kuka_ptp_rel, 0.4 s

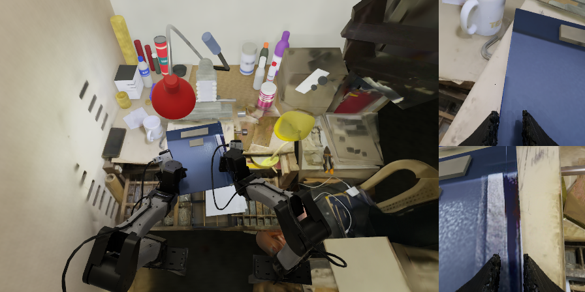R joints 35 98 50 15 12 22, 404 8 15, 80 29 -53, 22 -95 -20, 20. L joints -10 68 24 11 -24 -28, 339 234 16, 83 25 -49, 39 -90 20, 21. Camera -92 11 854, 54 3 -84, 9 -100 2

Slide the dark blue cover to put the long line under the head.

R: PTP_REL {A1 -1.35, A2 2.33, A3 2.79, A4 -0.44, A5 -0.82, A6 -0.37}
L: PTP_REL {A1 1.60, A2 5.13, A3 3.06, A4 1.97, A5 2.23, A6 1.34}
L: GRIP(20.0)
